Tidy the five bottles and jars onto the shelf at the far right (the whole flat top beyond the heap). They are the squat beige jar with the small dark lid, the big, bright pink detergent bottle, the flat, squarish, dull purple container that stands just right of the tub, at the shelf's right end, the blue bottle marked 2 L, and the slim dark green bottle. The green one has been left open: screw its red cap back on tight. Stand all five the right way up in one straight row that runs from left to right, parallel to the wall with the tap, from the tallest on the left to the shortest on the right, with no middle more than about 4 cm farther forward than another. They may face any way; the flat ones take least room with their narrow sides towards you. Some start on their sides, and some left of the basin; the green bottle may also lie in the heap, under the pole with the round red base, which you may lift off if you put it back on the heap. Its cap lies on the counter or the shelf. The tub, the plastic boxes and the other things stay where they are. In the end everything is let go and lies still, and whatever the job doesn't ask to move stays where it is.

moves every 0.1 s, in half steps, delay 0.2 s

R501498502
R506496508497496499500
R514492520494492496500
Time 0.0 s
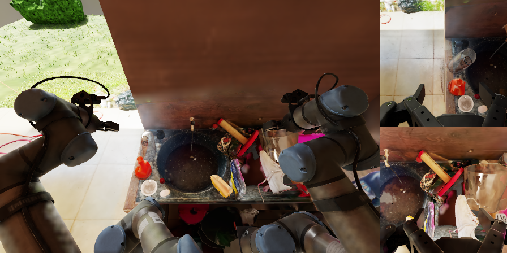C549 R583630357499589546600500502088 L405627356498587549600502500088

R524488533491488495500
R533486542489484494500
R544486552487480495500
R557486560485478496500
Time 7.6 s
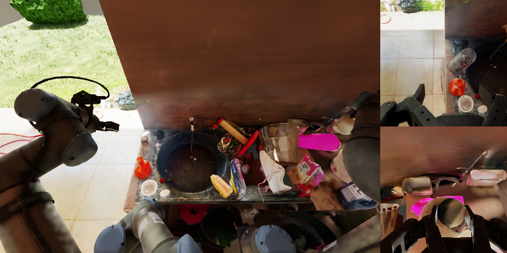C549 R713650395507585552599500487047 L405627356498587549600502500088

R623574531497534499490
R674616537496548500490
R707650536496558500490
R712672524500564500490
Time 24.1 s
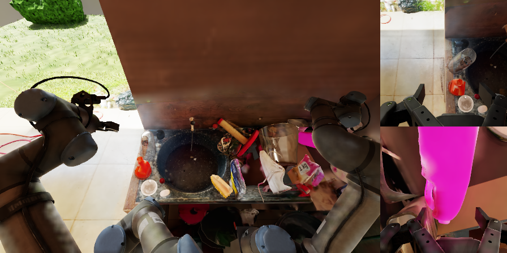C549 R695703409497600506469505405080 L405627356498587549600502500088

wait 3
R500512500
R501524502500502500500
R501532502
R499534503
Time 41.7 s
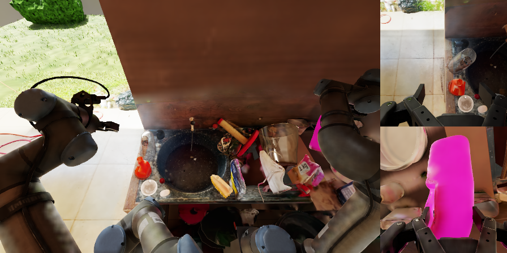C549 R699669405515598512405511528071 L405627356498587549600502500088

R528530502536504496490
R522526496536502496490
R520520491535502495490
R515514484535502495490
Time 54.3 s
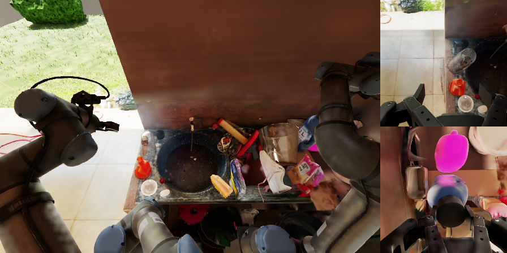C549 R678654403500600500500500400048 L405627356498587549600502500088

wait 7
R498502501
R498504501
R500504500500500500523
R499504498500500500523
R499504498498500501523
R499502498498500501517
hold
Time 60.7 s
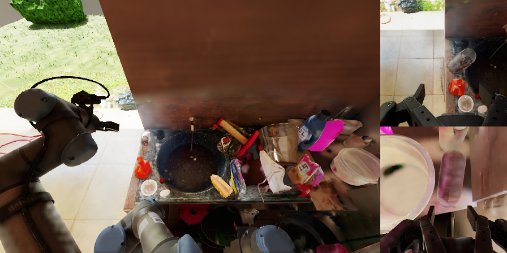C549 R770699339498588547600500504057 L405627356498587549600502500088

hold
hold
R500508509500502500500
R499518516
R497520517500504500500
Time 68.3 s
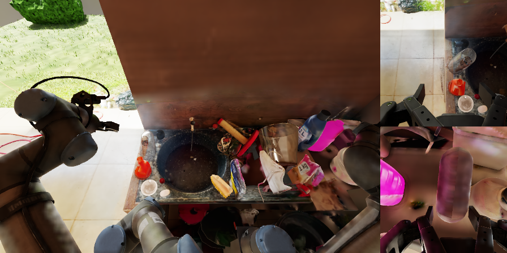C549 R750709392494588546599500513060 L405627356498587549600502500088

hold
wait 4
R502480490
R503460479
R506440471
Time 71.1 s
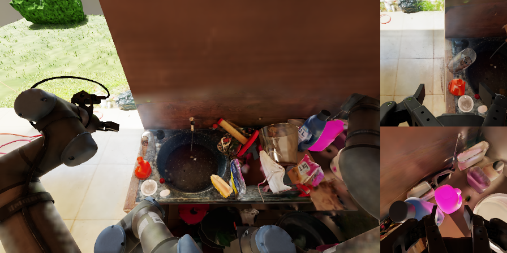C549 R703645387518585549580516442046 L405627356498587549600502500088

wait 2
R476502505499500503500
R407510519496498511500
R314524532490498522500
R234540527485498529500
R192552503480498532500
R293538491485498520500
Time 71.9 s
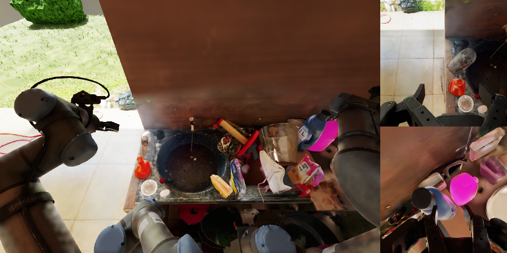C549 R682648390510588546579521442046 L405627356498587549600502500088

R297544467482500517500
R292556443477500517500
R245572414472500520500
R314560415477500513500
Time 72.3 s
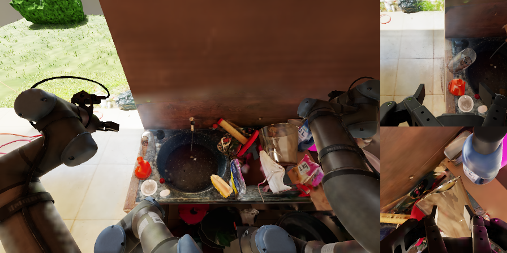C549 R640656388497593536576525440046 L405627356498587549600502500088

R387542438486500507500
R451520470493500503500
R488506493
hold
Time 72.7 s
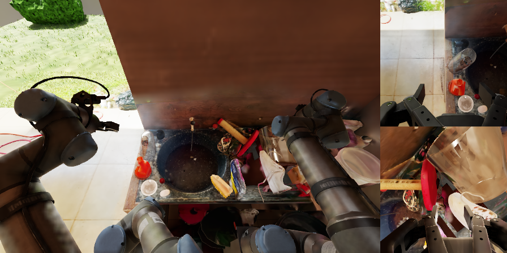C549 R608665374490597524574523437046 L405627356498587549600502500088

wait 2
R486528531
R449588590
R411646635
R410642615
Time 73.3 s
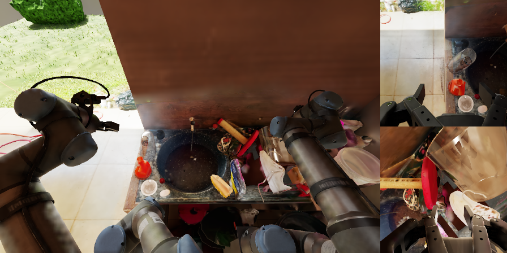C549 R606669377489597523574523436046 L405627356498587549600502500088

R449580557
R486524513
hold
hold
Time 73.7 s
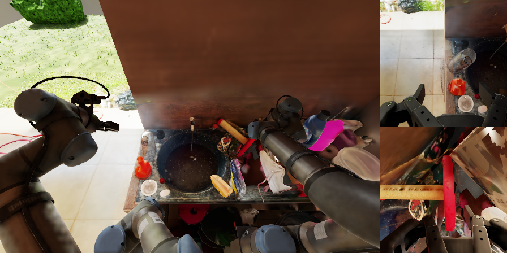C549 R593688394489597523574523437046 L405627356498587549600502500088

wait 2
R499512503
R496522506
R494532507500498500500
R494532507
R495522504
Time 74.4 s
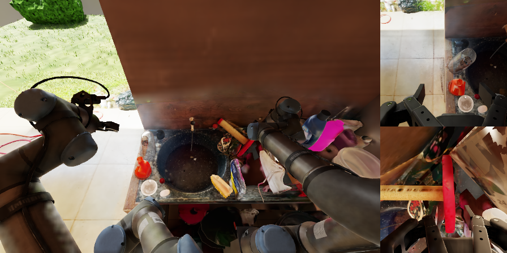C549 R593691395489597523574523436046 L405627356498587549600502500088

R495522504502498499500
R494526507
R494534507
R495532509500498500500
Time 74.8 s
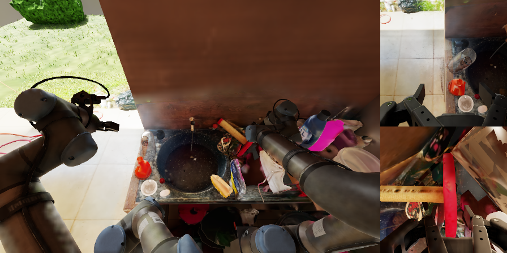C549 R592695396489597523574523437046 L405627356498587549600502500088

R497522504
R497514504
R498508501
R498506501500500500460
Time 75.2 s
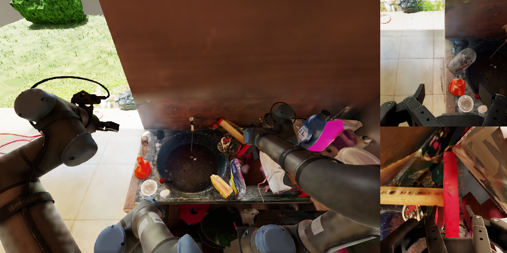C549 R591700397489597524575523438046 L405627356498587549600502500088

R498502501500500500460
R498500501500500500460
R498500501500498500471
R500500500500500500477
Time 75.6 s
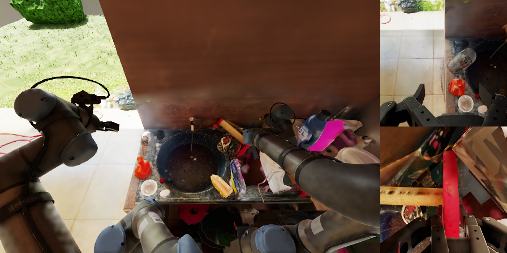C549 R591701397489597524575523438027 L405627356498587549600502500088

R500500500500500500476
R501500502500500500477
hold
hold
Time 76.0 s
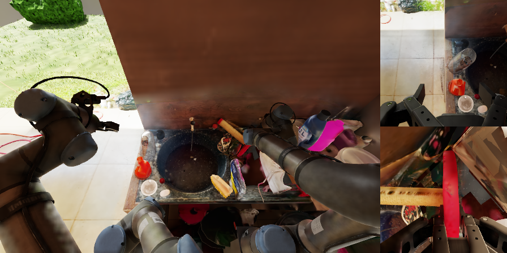C549 R591701397489597524575523438024 L405627356498587549600502500088

hold
hold
R499490498
R500480496
R502456490
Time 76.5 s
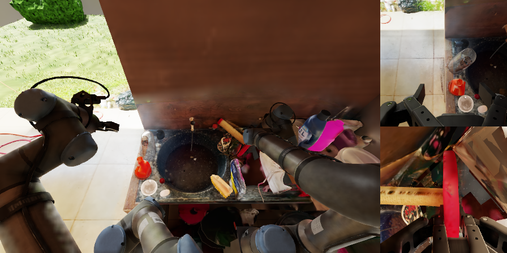C549 R591701397489597523575523439024 L405627356498587549600502500088

R503436488
R504408480
R503390474
R504372471
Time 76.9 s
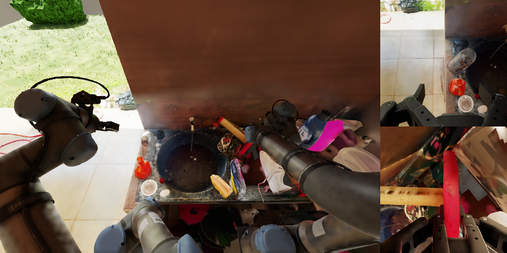C549 R591695395489597523575523438024 L405627356498587549600502500088

R505370469
R505368469
R507368468
R516372459
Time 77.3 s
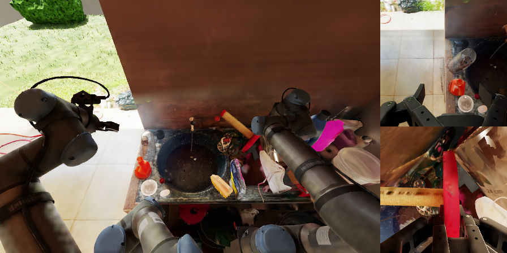C549 R592672389489597523575523438023 L405627356498587549600502500088

R527378450
R540388435
R544394429
R530436451
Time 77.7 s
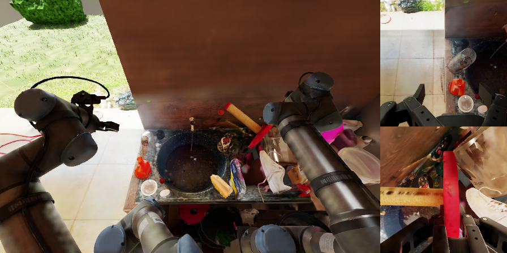C549 R595650381489597523575523438023 L405627356498587549600502500088

R512470479
hold
hold
hold
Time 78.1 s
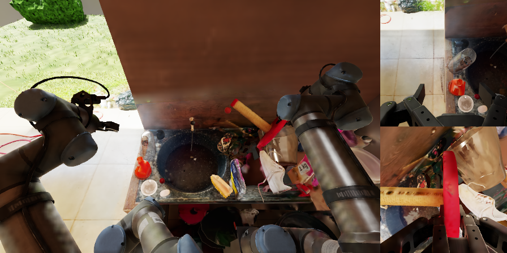C549 R600640374489597523575523438023 L405627356498587549600502500088

hold
hold
hold
hold
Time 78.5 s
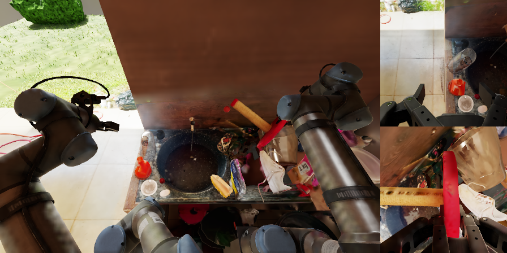C549 R600639374489597523575523439023 L405627356498587549600502500088

hold
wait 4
R523488498500510500490
R585458489500532500490
R656420469500558500490
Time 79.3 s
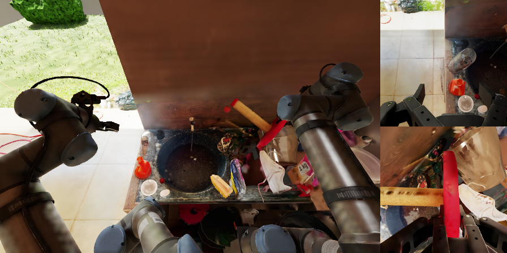C549 R600639374489597524575523438023 L405627356498587549600502500088

R700400446500574500490
R691404431500572500490
R636432441498552501490
R563468468498524501490
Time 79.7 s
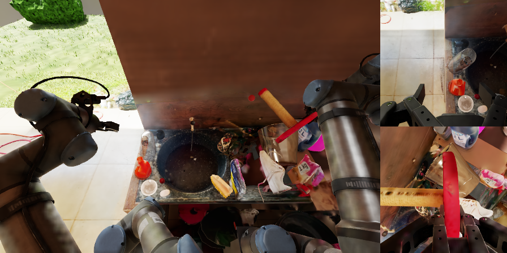C549 R627625367498596526549524416023 L405627356498587549600502500088

R514492493498506501490
hold
hold
hold
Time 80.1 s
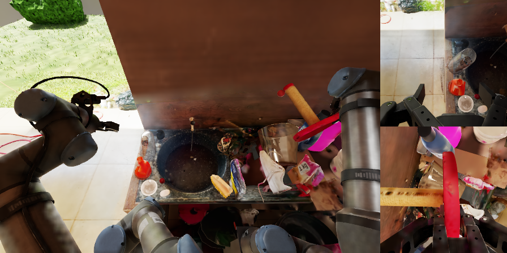C549 R639619361502597526535523409023 L405627356498587549600502500088

hold
hold
hold
hold
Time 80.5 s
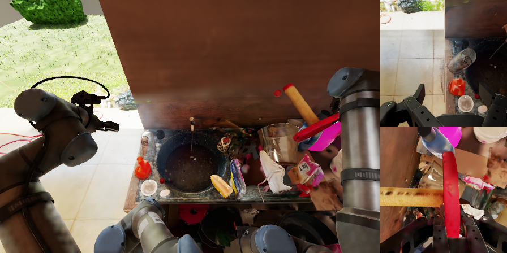C549 R639619361502597525535523409023 L405627356498587549600502500088

hold
hold
hold
hold
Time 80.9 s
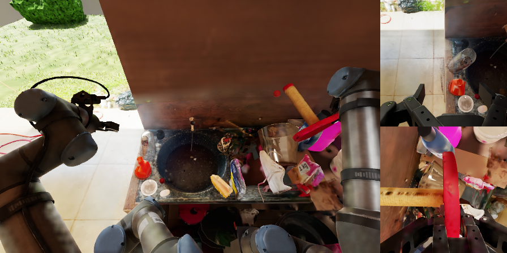C549 R639619361502597525535523409023 L405627356498587549600502500088

hold
hold
hold
hold
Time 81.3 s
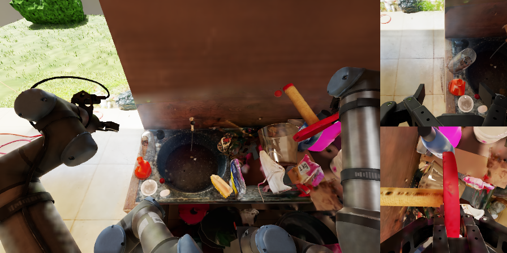C549 R639619361502597525535523409023 L405627356498587549600502500088

hold
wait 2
L521458512502484495482
L542418524501470488482
L537426522500514513483
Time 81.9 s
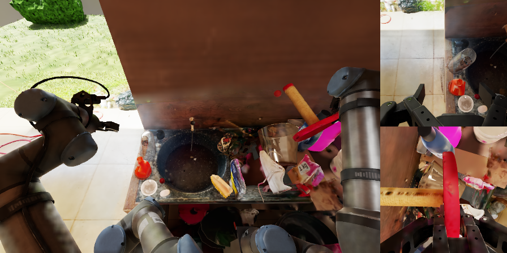C549 R639619361502597525535523409023 L405627356498587549600502501088

L515470508497570541500
L498502501496610562500
L500502500495608560500
L500500500495608560500
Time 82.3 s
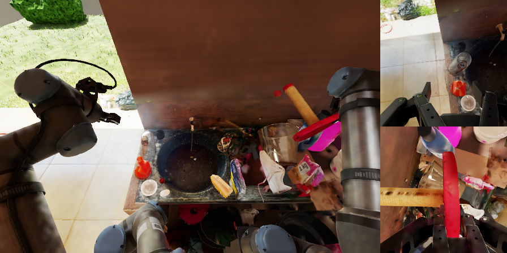C549 R639619361502597525535523409023 L410617359496587549597514482070

L500500500494608562500
L500500500496570539500
L500500500500528518500
hold
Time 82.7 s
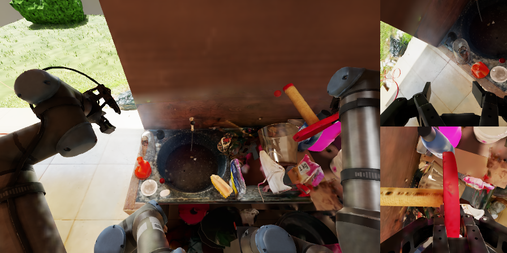C549 R639619361502597525535523409023 L410617359496587549554543428070

hold
L503500505498504501500
L507502519495514504500
L512504541492528511500
